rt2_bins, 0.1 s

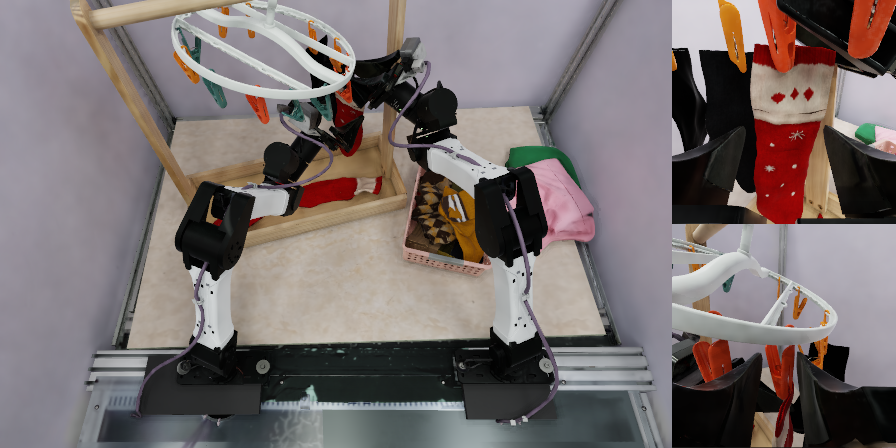R 507 21 384, 35 80 48, 90 -43 5, 38. L 507 30 276, 67 -61 41, -68 -74 1, 86. Camera -158 16 955, 48 4 -88, 0 -100 -4

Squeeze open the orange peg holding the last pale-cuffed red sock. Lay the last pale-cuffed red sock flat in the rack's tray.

0 128 128 128 128 128 128 147 129 127 128 128 128 128 1
